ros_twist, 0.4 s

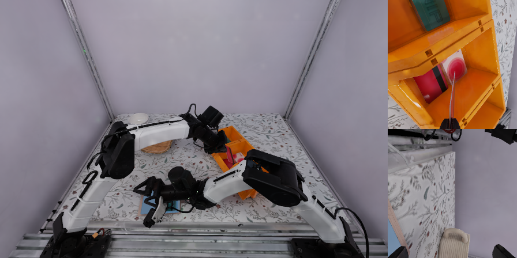R 153 214 75, 4 96 -26, 0 26 96, 79. L 346 -111 120, 20 -62 -76, -3 -78 63, 1. Camera -169 8 666, 77 2 -64, 2 -100 -1

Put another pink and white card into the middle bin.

right_twist: {linear: {x: -0.002, y: 0.000, z: 0.001}, angular: {x: 0.00, y: 0.00, z: 0.00}}
right_gripper: {position: 0.080}
left_twist: {linear: {x: -0.002, y: 0.000, z: 0.001}, angular: {x: 0.00, y: -0.01, z: -0.02}}
left_gripper: {position: 0.000}
